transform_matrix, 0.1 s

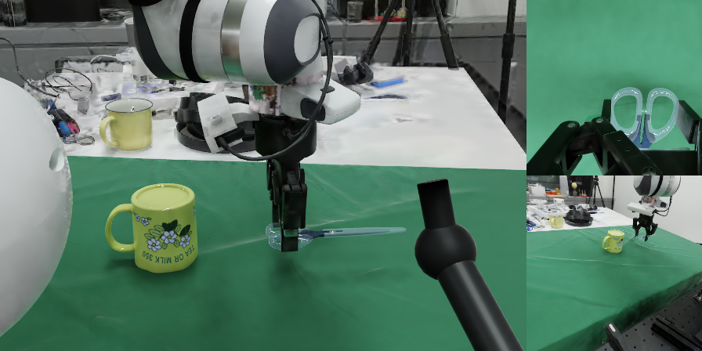R 527 -188 59, -1 0 -100, 98 21 -1, 62. Camera -217 -205 464, 92 5 -40, 6 -100 0
matrix: -0.211 0.978 -0.008 0.527 0.978 0.211 0.002 -0.188 0.003 -0.007 -1.000 0.059; gripper: 0.062

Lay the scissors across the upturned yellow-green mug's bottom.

matrix: -0.212 0.977 -0.005 0.529 0.977 0.212 0.002 -0.186 0.003 -0.004 -1.000 0.061; gripper: 0.023
